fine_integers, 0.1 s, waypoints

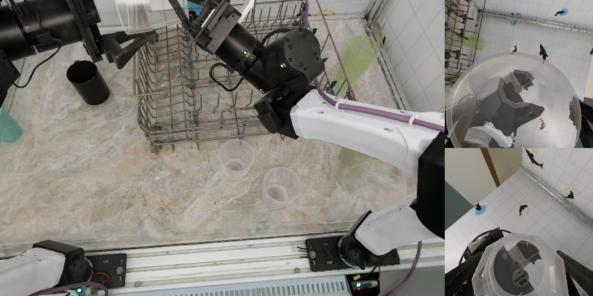R 322 35 425, 41 75 51, 73 6 -68, 69. L 308 79 429, 44 -89 -9, 19 -1 98, 95. Camera -48 -4 686, 44 -4 -90, -8 -100 0
32231,3495,42549,-10822,-822,-10518,6901,30793,7947,42911,15850,5203,2191,9511

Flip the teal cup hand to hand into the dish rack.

32356,517,42135,-11172,-1609,-10710,4669,28307,12943,42083,15884,5038,2146,9580
